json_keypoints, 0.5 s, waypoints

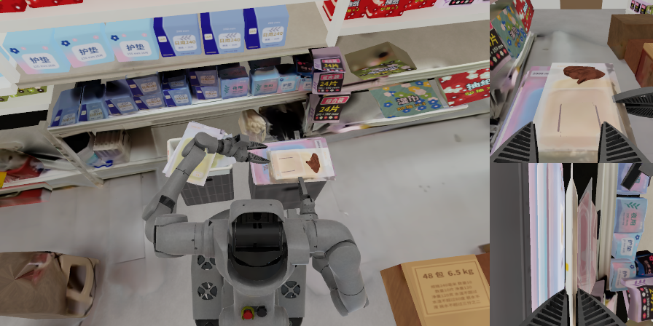R 407 -261 486, 100 7 -1, 1 1 100, 7. L 498 -90 589, 11 -86 -50, -99 -12 -1, 69. Camera -197 41 1818, 47 -2 -88, -3 -100 1
{"right": {"points": [287.1, -270.2, 486.6, 406.7, -261.5, 472.3, 406.9, -261.3, 499.4]}, "left": {"points": [485.5, 12.9, 649.3, 453.8, -95.5, 589.0, 542.5, -84.9, 589.5]}}

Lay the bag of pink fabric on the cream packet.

{"right": {"points": [286.2, -270.9, 487.6, 405.9, -262.4, 477.2, 405.9, -262.5, 497.2]}, "left": {"points": [483.1, 10.9, 647.8, 450.4, -97.4, 587.7, 539.7, -86.9, 587.5]}}
